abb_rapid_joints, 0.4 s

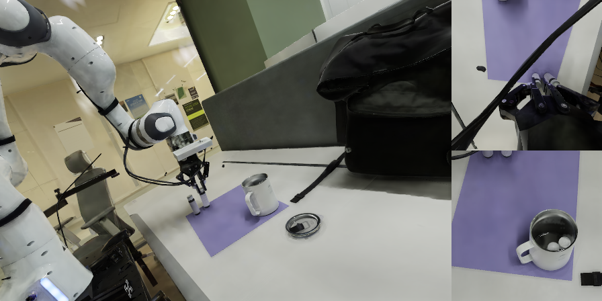R joints -10 20 20 -139 -15 156 -63, 470 93 83, -3 -1 -100, -100 9 3, 21. Camera 189 -700 352, 48 85 -20, 76 -52 -39
MoveAbsJ [-10.3,20.4,19.7,-139.2,-14.9,156.1,-63.3], vmax, fine, tool0;
g_MoveTo 20.7;

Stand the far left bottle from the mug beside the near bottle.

MoveAbsJ [-9.7,21.5,19.0,-138.7,-15.8,158.1,-62.6], vmax, fine, tool0;
g_MoveTo 0.0;
